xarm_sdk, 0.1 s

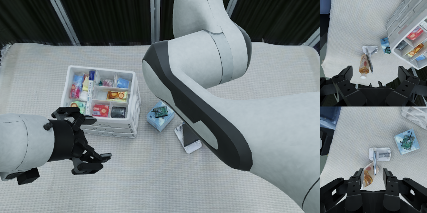R 424 -88 274, -23 -11 -97, 84 48 -25, 36. L 289 134 356, 26 -45 -86, 86 50 0, 85. Camera 173 -5 884, 36 1 -93, 6 -100 1
right.set_servo_cartesian([423.8, -88.1, 274.5, -165.3, -0.9, 119.3])
right.set_gripper_position(361)
left.set_servo_cartesian([289.4, 134.3, 356.1, -179.8, 31.0, 120.2])
left.set_gripper_position(849)

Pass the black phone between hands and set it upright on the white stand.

right.set_servo_cartesian([426.4, -87.8, 274.4, -164.2, 0.1, 119.7])
right.set_gripper_position(358)
left.set_servo_cartesian([289.4, 134.3, 356.1, -179.9, 31.1, 120.1])
left.set_gripper_position(850)
